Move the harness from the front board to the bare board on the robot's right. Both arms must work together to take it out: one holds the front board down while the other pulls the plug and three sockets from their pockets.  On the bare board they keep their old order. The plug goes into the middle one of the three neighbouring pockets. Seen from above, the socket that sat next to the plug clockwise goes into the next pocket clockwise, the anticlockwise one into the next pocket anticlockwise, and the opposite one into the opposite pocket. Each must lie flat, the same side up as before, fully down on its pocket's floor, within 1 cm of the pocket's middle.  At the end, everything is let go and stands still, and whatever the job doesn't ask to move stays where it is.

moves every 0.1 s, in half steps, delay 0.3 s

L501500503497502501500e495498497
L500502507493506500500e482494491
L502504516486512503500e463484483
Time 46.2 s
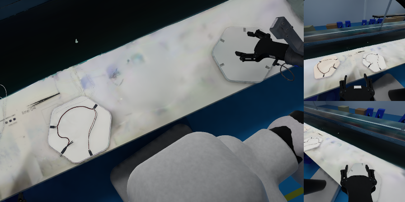C578 R569730345431557544554501584071e608705236 L394728228483559579598502519071e481702147

L506506520478518505500e444476476
L508510524471524505500e426466474
L510512528465528506500e410456473
L512514526461530508500e400446478
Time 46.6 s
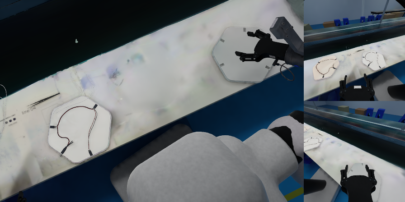C578 R569730345431557544554501584071e608705236 L394729229487564576599505514071e475700145

L514516523458532513500e395438485
L513518520455532514500e391430496
L514518516454532516500e388424508
L511516509455532518500e393420519
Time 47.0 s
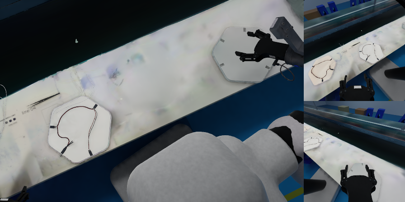C578 R569730345431557544554501584071e608705236 L396732234496583556599512490071e455689141

L510516507455532521500e398420529
L508514503457530522500e405420541
L506512502461528520500e418426547
L503508499466524519500e430434550
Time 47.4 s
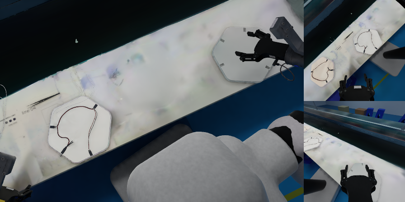C578 R569730345431557544554501584071e608705236 L397735236494595531593517468071e437676143

L501506498472522518500e443442549
L501504498476518515500e456452543
L501504498482514512500e467466536
L502500501490508508500e481480521
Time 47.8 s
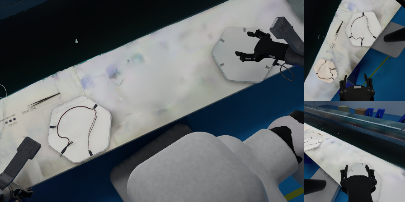C578 R569730345431557544554501584071e608705236 L397736237483598508583519448071e421662151

L502500501496504502500e492492509
hold
hold
hold
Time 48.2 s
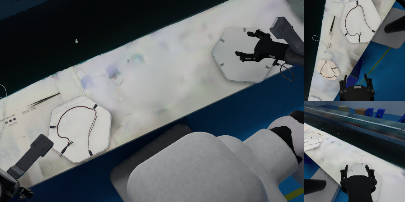C578 R569730345431557544554501584071e608705236 L397737236476597500578519440071e416656157

hold
Le500500500
L500502500e501502498
L501506498501498498500e501504498
L503510499502496497500e502506497
L506514499503494495500e502508497
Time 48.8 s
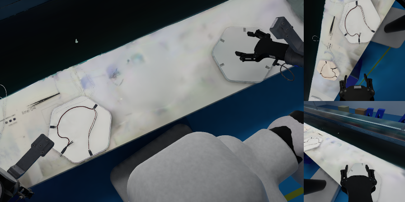C578 R569730345431557544554501584071e608705236 L398737236476597500577519439071e415655157

L507514500504492493500e505512496
L509518501504492491500e505514496
L511520505504492491500e504516498
L513522509507492490500e503518499
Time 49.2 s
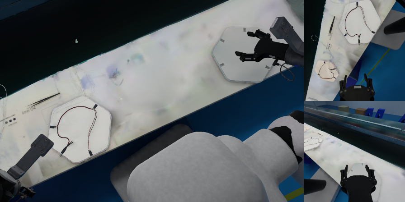C578 R569730345431557544554501584071e608705236 L398739236479598501579518442071e416657157

L518524512507492490500e504520498
L522526514508492488500e502524501
L527526520509494487500e501526506
L528528523506494487500e499526509
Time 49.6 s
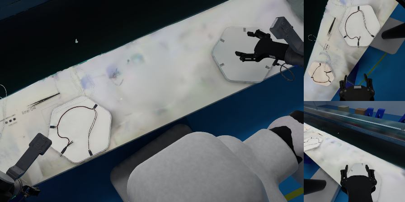C578 R569730345431557544554501584071e608705236 L401743237486599503584514447071e416660157

L532528528506494487500e496528514
L534526536509496487500e495528516
L537526538509498487500e495528518
L539526539507498485500e492526523
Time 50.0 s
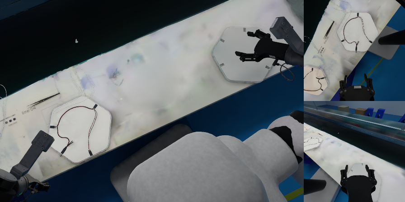C578 R569730345431557544554501584071e608705236 L407749240495600506587508451071e416664158

L542524542506500487500e489524528
L541520543505502489500e487522532
L541518543504502491500e486518536
L538516544503504492500e484514540
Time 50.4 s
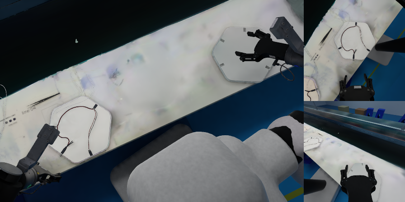C578 R569730345431557544554501584071e608705236 L415755248505599512588501453071e415670162

L535516542503506492500e482510543
L532514539502506494500e482504543
L526512533499506497500e481500545
L521510530497506501500e481496545
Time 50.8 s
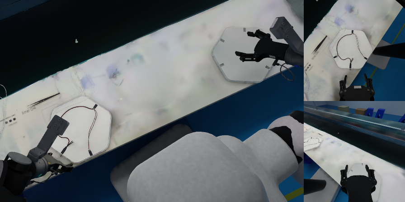C578 R569730345431557544554501584071e608705236 L423759255512598513588496452071e412673168

L513510525496506502500e481490545
L508508522496508502500e482486543
L498506518497506505500e483480541
L491506513496506507500e484478540
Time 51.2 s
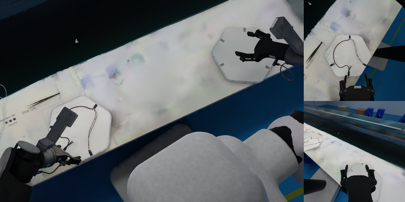C578 R569730345431557544554501584071e608705236 L429762261515598511586493449071e408672177

L486504507493506510500e486476536
L482504505493504510500e487474535
L479502503495504511500e489472528
L471500500495502511500e491472525
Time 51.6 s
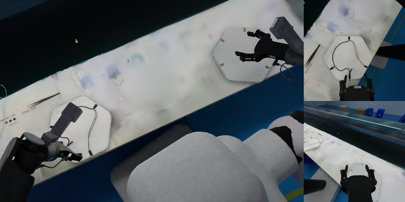C578 R569730345431557544554501584071e608705236 L428764263512599507584494446071e406669184

L472498499495502508500e493474522
L472498499495502508500e494476517
L476498496496500509500e495478516
L479498496497500508500e497482512
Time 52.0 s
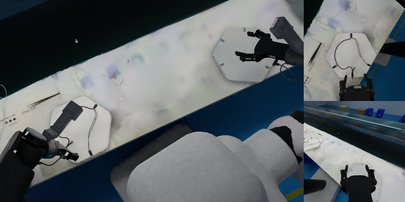C578 R569730345431557544554501584071e608705236 L424764263506600503583497445071e404664189

L483498496e497486508
L491498499e498492506
L496498500e500496504
hold
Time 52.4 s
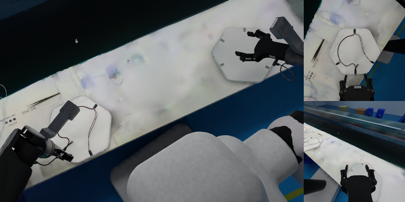C578 R569730345431557544554501584071e608705236 L419764262501600501583500445071e403660192

hold
hold
hold
hold
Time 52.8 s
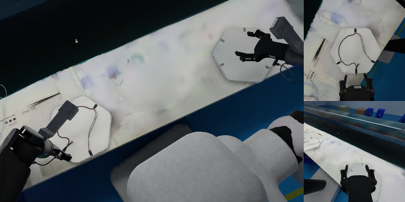C578 R569730345431557544554501584071e608705236 L419764262501600501583500445071e403660192

hold
R497502501e500500500
R486510503e498504503
R469522504498498503500e494508506
R450532504496496507500e492510509
R436540507496496507500e490514512
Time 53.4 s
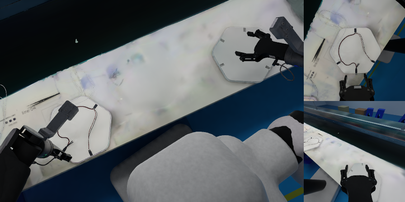C578 R568731345431557544555501584071e608706237 L419764262500600501583500445071e403659192

R421548504496496507500e486516515
R405552500496494507500e485518516
R388556492493492507500e483520520
R374556485493490507500e480522523
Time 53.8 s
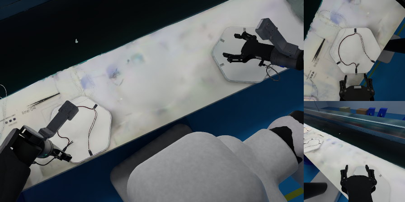C578 R558738346428556542553504585071e606708238 L419764262500600500583500445071e403659192

R365556477494488506500e478522524
R356552465496486507500e476522523
R349548453496486507500e475522524
R345544441497484505500e474520526
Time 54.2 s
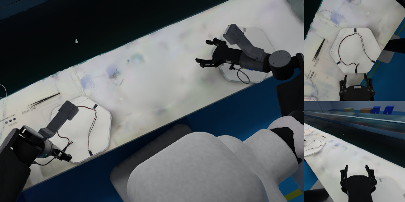C578 R536749345424555536549510587071e603711242 L419764262500600500583500445071e403659192

R345536431498482503500e473520528
R348530421501482503500e473520528
R355522411502480501500e474518526
R364518401503478502500e474516526
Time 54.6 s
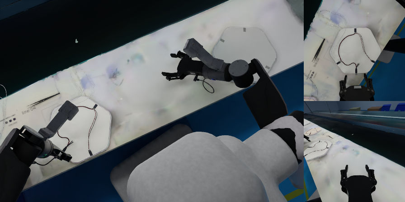C578 R506759335420553528540513591071e598715247 L419764262500600500583500445071e403659192

R375510398506480502500e474514526
R389508395506480502500e475512524
R399502394506480502500e476512523
R415500400507482500500e479510522
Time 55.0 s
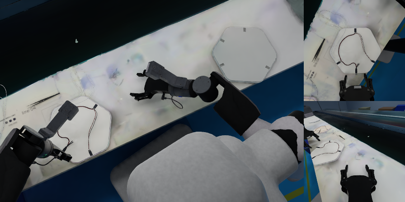C578 R476764315416552518527510596071e593719252 L419764262500600500583500445071e403659192

R429498404509484501500e480508520
R442498413509484501500e484506518
R456498424507486500500e486506515
R466498442506490502500e488504511
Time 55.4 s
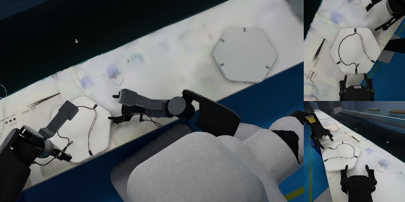C578 R460765298415551511516506599071e589721256 L419764262500600500583500445071e403659192

R476498456504492500500e492504509
R486500474e494502506
R495498490e498500503
hold
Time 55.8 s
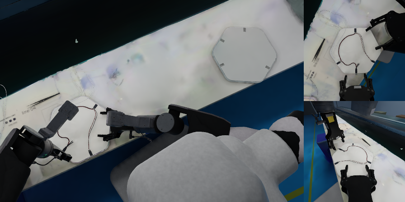C578 R452764284414550506508501600071e586722258 L419764262500600500583500445071e403659192

hold
hold
hold
R500504500500500500460 L502504501499500502460
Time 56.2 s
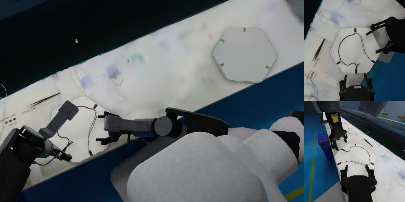C578 R451764282414550506507500600071e586722259 L419764262500600500583500445071e403659192

R500506500500500500460 L504506500499500502460
R500510500500500500460 L504508500500500500460
R500510500500500500461 L504506500500500500477
R500510500500500500473 L504506500500500500489
R498508499500500500490 L504508500
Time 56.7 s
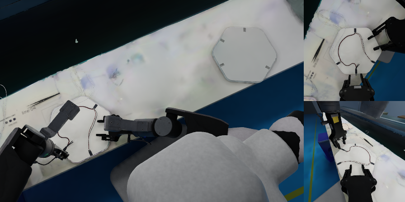C578 R451765282414550506507500600034e586722259 L419764262500600500583500445034e403660193

R498510499 L504508500e498492511
R497508501 L504508500e499490513
R499506502
R500506500 L499504502
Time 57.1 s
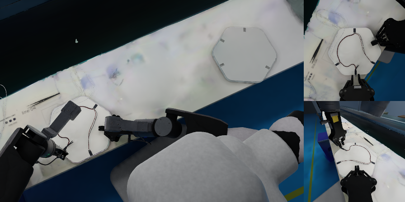C578 R451767282414550506506500600000e586722259 L420766262500600500583500445018e403660194

R500508500 L499506502
R500508500 L500508500
R500508500 L501510498
R498508499 L501510498
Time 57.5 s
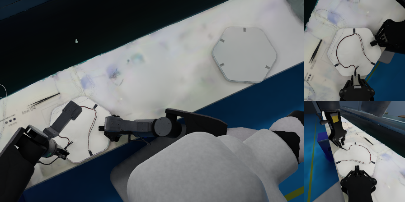C578 R451768282414550506506500600000e585722259 L420767263500600500583500445018e402659195

R498508499 L500508500e500490512
R498508499 L498508499e499488513
R499508502 L494506501
R499508502 L497506501
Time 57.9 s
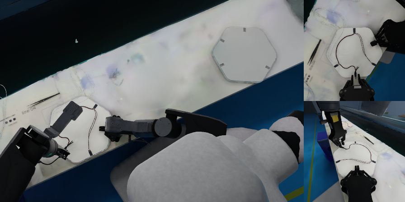C578 R451770282414550506506500600000e585722259 L421768263500600500583500445018e402660196

R500510500 L500508500
R501512498 L501510498
R500500500 L500500500
R500500500500500500500 L500500500
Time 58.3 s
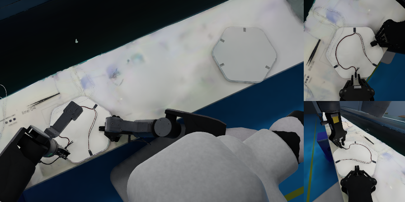C578 R450770282413550506506500600000e585722259 L420769263500600500583500445018e402659198

hold
hold
R501506498
R501508498
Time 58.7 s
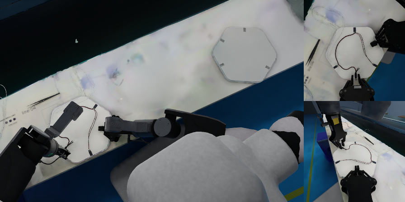C578 R450770282413549506506500600000e585722259 L420770263500600500583500445018e402659198

R500506500
R503506499
R503506499
R503506499
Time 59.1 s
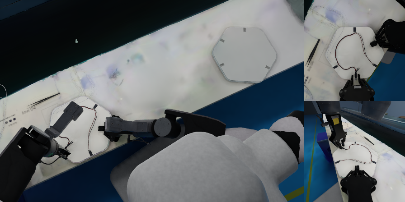C578 R450770282413549506506500600000e585722259 L420770263500600500583500445018e402659198

R503506499
R503506499
R503506499
R503506499
R503504499 L498502499
R503504499 L499504497
R503506499 L499506497
R503506499 L499508497
R503506499 L499506497
R503504499
R503504499
R503506499
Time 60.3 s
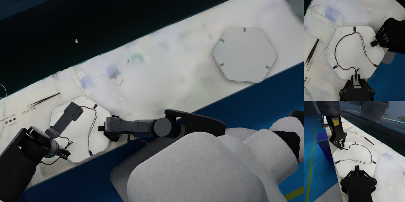C578 R450770282413549506506500600000e585722259 L420771263500600500583500445018e402659198

R503506499
R503504499
R503504499
R503506499
R503506499 L500504500
R503504499 L500506500
R503504499 L500500500
R503506499
R503504499 L500498500
R503504499 L501496498
R503504499
R503504499 L498500499
R503504499 L497502501
R503504499
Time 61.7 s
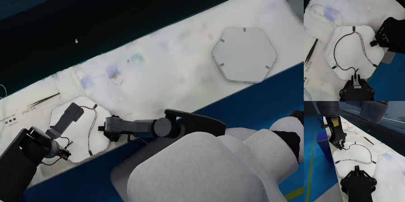C578 R450770282413549506506500600000e585722259 L421771262500600500583500444017e402659198

R503504499
R501504498
R501504498
R503504499
R503504499
R503504499
R503504499
R503504499 L500502500500500500483
R503504499 L500502500500500500483
R503504499 L500500500500500500492
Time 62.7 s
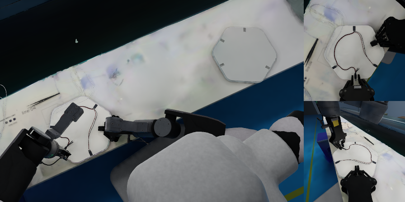C578 R450770282413549506506500600000e585722259 L420771262500600500583500445017e402659198

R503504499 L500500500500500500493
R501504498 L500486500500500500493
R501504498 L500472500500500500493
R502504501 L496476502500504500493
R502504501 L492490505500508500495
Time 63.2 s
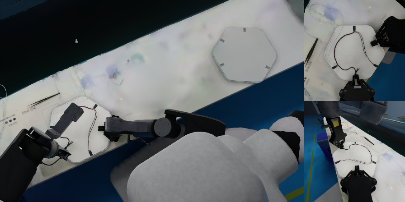C578 R450770282413549506506500600000e585722259 L420771262500600500583500445008e402659198

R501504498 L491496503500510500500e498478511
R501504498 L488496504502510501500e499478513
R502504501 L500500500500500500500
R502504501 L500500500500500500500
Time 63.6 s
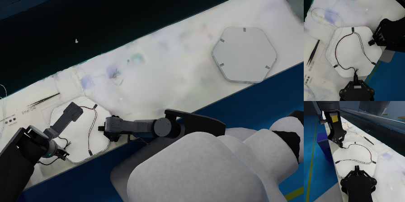C578 R450770282413549506506500600000e585722259 L420768262500600500581499441000e402657198

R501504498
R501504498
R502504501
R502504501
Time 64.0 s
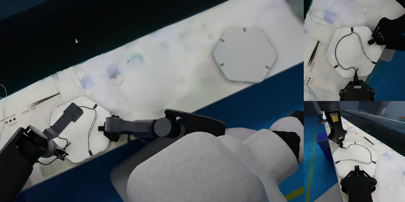C578 R450770282413549506506500600000e585722259 L419768262501600500580500440000e402655199

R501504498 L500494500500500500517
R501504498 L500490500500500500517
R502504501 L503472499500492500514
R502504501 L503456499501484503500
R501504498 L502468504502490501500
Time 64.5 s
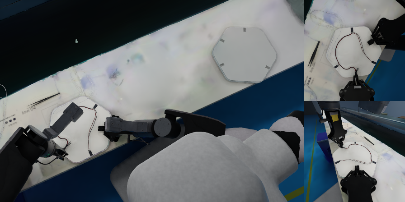C578 R450770282413549506506500600000e585722259 L419768263501600500579500439008e402655199

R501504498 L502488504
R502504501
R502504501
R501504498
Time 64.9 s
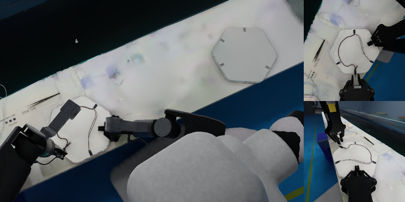C578 R450770282413549506506500600000e585722259 L420762262500600500583500444016e402653196

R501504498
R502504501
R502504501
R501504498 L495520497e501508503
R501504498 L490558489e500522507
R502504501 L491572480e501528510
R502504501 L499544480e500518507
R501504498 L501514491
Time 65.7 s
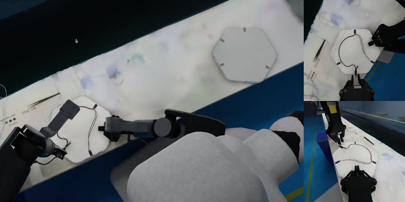C578 R450770282413549506506500600000e585722259 L418766263500600502583501445016e402655196

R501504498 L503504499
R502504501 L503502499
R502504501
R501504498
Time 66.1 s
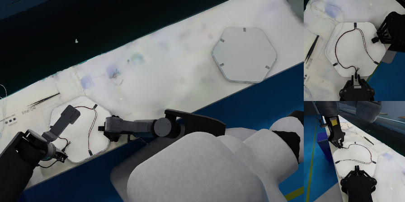C578 R450770282413549506506500600000e585722259 L418772260500600500583500445016e402657197

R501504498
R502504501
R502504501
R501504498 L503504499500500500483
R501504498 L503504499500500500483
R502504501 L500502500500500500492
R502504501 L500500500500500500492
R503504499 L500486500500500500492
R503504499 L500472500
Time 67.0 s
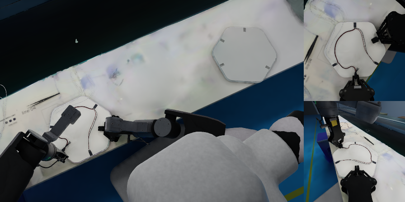C578 R450770282413549506506500600000e585722259 L418772260500600500583500445009e402657197

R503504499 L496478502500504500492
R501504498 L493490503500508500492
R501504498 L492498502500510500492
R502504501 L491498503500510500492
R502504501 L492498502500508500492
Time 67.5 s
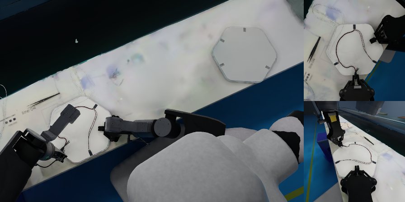C578 R450770282413549506506500600000e585722259 L418769261500600500582500443009e402656196

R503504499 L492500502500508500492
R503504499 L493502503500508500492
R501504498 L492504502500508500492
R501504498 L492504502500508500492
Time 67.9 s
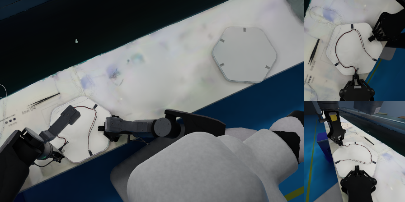C578 R450770282413549506506500600000e585722259 L416769261500600500578500437009e402654197

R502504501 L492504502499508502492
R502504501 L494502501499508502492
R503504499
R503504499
